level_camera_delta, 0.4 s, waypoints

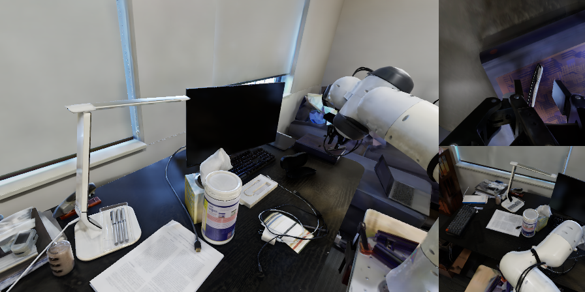R 660 503 1064, -3 99 13, -44 -13 89, 40. Camera 596, 4 47 88, 100 -8 0

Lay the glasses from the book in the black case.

R508521512502500497499
